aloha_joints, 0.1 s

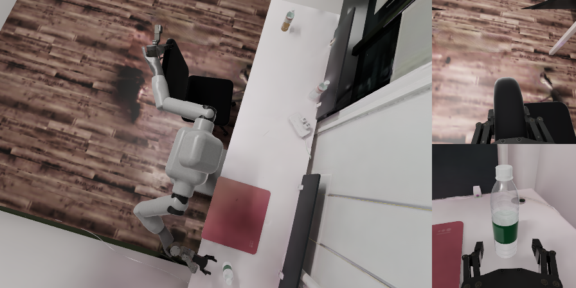R joints -48 23 38 -87 43 -19 27, 271 -585 143, 97 -19 -15, -19 -98 1, 71. L joints 70 6 -107 -59 -52 48 -30, -444 715 230, -1 73 -68, 97 17 16, 39. Camera 138 -68 1486, -5 16 -99, 96 29 0
[1.217, 0.096, -1.870, -1.024, -0.913, 0.846, -0.517, 0.54, -0.846, 0.397, 0.656, -1.527, 0.749, -0.329, 0.466, 0.98]

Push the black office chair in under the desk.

[1.215, 0.097, -1.868, -1.023, -0.914, 0.853, -0.517, 0.00, -0.863, 0.370, 0.688, -1.557, 0.744, -0.307, 0.487, 1.00]
